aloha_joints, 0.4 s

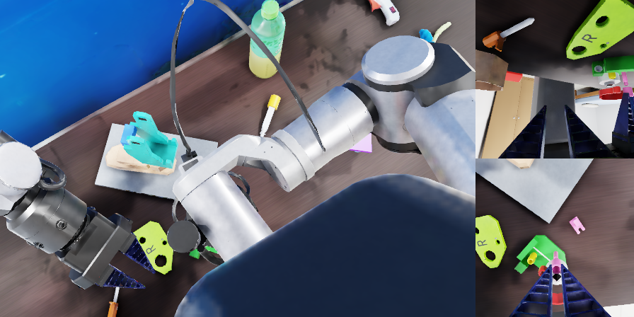R joints -65 -31 76 -114 -51 90 11, 258 -34 67, 17 -1 -99, -8 -100 0, 14. L joints -61 39 -64 -60 110 98 32, 245 121 97, -66 -29 -70, 45 -89 -5, 27. Camera 136 6 878, 25 -15 -96, -52 -85 0
[-1.071, 0.679, -1.112, -1.042, 1.917, 1.706, 0.558, 0.26, -1.139, -0.547, 1.330, -1.994, -0.891, 1.563, 0.195, 0.13]

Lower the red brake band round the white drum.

[-1.071, 0.679, -1.112, -1.042, 1.917, 1.706, 0.558, 0.26, -1.142, -0.535, 1.334, -1.968, -0.899, 1.558, 0.185, 0.00]
